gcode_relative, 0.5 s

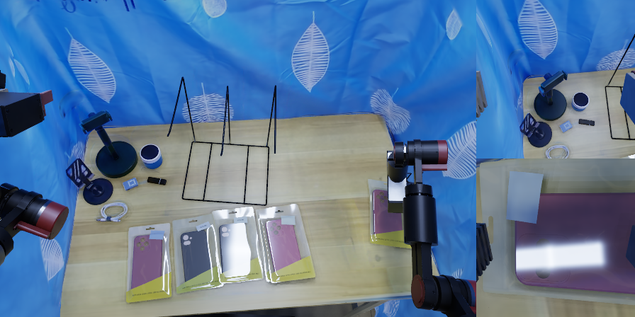R 513 -445 68, 10 -34 -94, -99 10 -14, 70. L 465 373 516, 79 0 -61, 0 -100 0, 70. Camera 62 -16 1005, 51 2 -86, 4 -100 0

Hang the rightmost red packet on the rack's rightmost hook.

T1 G91 G1 X-1.7 Y3.4 Z-5.4 A0.3 B0.5 C0.8 S69.7
